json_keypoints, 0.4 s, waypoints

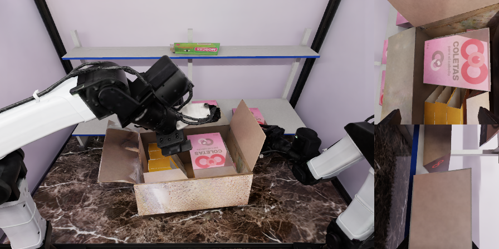R 391 -265 136, 84 54 -9, 9 4 100, 46. L 200 9 311, 49 -43 -76, -87 -16 -47, 80. Camera -173 0 653, 76 1 -65, 0 -100 -1
{"right": {"points": [290.9, -329.8, 146.8, 388.3, -266.0, 103.0, 394.0, -263.6, 168.3]}, "left": {"points": [142.0, 60.0, 402.1, 157.0, 0.9, 287.3, 243.7, 16.3, 334.0]}}

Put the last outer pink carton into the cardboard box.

{"right": {"points": [287.0, -329.9, 161.1, 384.5, -266.1, 118.2, 390.0, -263.7, 181.8]}, "left": {"points": [161.3, 130.9, 421.3, 187.1, 83.4, 303.1, 269.2, 95.0, 358.4]}}
